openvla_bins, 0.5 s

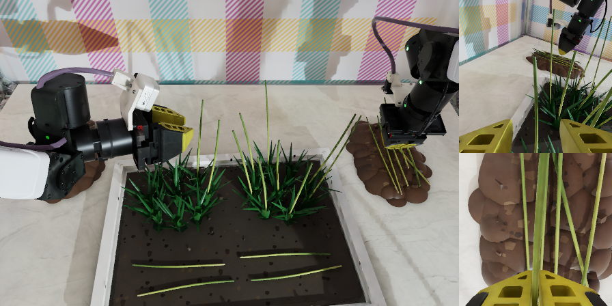R 324 -18 727, 0 49 87, 100 0 0, 2. L -76 -42 604, 89 -18 41, 44 55 -71, 35. Camera 585, 0 -68 -73

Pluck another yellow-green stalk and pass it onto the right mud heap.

128 128 128 128 128 128 0 129 129 128 128 128 128 99
